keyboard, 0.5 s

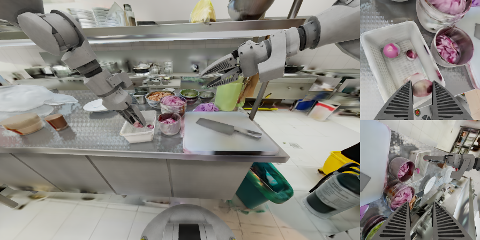R 107 89 427, -81 45 38, -56 -78 -28, 50. L -195 269 391, 25 94 24, 94 -17 -30, 45. Base. Camera 1209, -1 54 84, 100 2 0

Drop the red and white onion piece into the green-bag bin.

L> d44 r63 w12 i11 e13 l5 x4
